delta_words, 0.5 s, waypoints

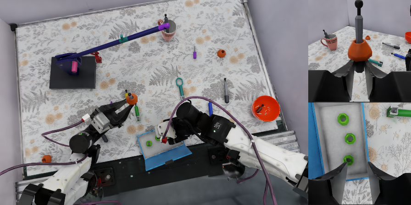R 59 801 34, -68 72 -14, -25 -5 97, 37. L -86 678 128, 73 -24 63, 66 1 -76, 18. Camera 883, 0 98 18, 100 0 0

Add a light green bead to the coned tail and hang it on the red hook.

R right 8 down 13 near 17 ccw 6 tipright 9 close 1 L right 0 close 18
